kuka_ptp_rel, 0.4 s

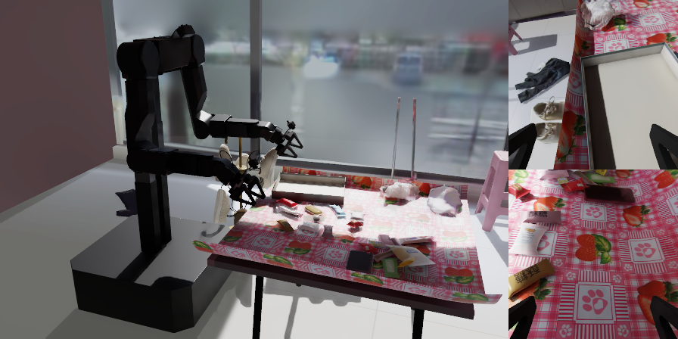R joints -5 9 0 -85 0 0 35, 600 -280 147, 82 -11 -56, -2 -99 16, 99. L joints 6 -8 -1 86 0 -1 -34, 611 262 160, 85 6 -52, -1 -99 -14, 99. Torso joints 100. Base. Camera 1051 -1636 778, -30 89 -34, 95 32 0

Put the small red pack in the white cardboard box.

L: GRIP(99.1)
SET_base({forward 20.1, left -1.6, turn_left 0.00})
